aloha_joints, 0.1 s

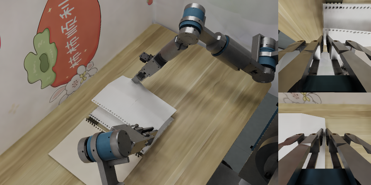R joints 137 -100 -114 -79 -2 98 25, 557 -100 82, 51 1 -86, 2 -100 0, 8. L joints -100 -89 123 -115 -42 93 -137, 375 47 81, 0 -70 -72, 100 0 0, 8. Camera 93 473 953, 38 -48 -79, -79 -62 0
[-1.741, -1.560, 2.142, -2.015, -0.725, 1.622, -2.395, 0.09, 2.384, -1.747, -1.989, -1.380, -0.034, 1.708, 0.430, 0.09]

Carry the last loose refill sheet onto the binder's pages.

[-1.728, -1.551, 2.134, -2.014, -0.724, 1.610, -2.384, 0.00, 2.384, -1.749, -2.000, -1.363, -0.030, 1.692, 0.441, 0.00]
